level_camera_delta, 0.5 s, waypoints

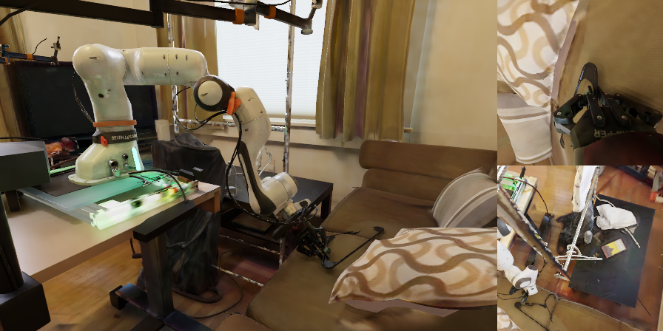R 265 567 839, 61 61 -51, -59 77 22, 17. Camera 596, 0 27 96, 100 0 0

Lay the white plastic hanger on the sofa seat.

R393373619526506552522
